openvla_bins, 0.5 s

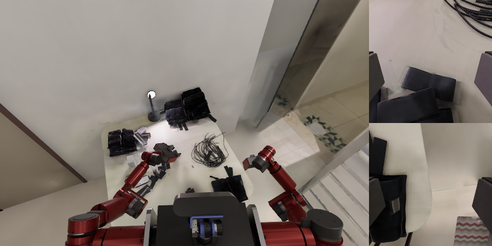R 420 271 1189, -1 48 88, 98 -17 10, 77. L -66 199 1358, 60 0 80, 65 59 -49, 76. Camera 1232, -3 -62 -78

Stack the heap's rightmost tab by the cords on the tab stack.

128 128 128 128 128 128 254 130 131 135 128 131 132 246
